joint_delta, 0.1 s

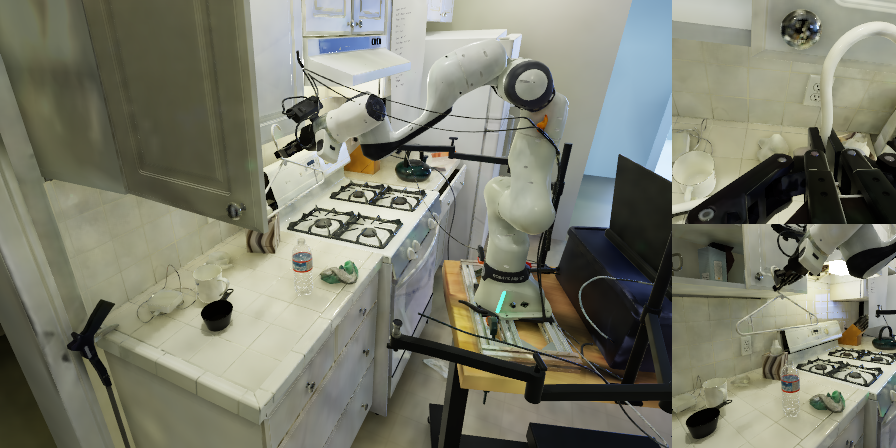R joints 16 -7 -15 -122 -82 161 -98, 685 -5 451, 84 -30 -46, -27 -95 12, 8. Camera 339 1113 780, 14 -89 -43, -99 -16 0

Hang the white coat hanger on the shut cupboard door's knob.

R507516506520507484511492
